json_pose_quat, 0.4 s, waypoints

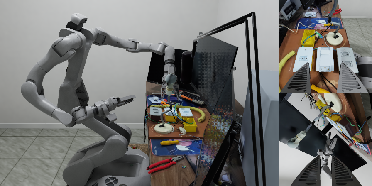R 197 -140 208, 75 65 9, -42 58 -69, 34. L 428 48 146, 7 -54 -84, -99 -13 1, 97. Base. Camera 430 -1536 760, -12 93 -34, 99 13 0
{"right": {"position": [0.197, -0.140, 0.208], "rotation": [0.737, -0.456, 0.498, -0.021], "gripper": 0.034}, "left": {"position": [0.428, 0.048, 0.146], "rotation": [0.190, 0.723, -0.630, 0.212], "gripper": 0.097}, "base": [0.000, 0.000, 0.000]}

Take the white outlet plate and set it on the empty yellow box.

{"right": {"gripper": 0.036}, "left": {"position": [0.428, 0.048, 0.148], "rotation": [0.192, 0.723, -0.629, 0.213], "gripper": 0.098}}
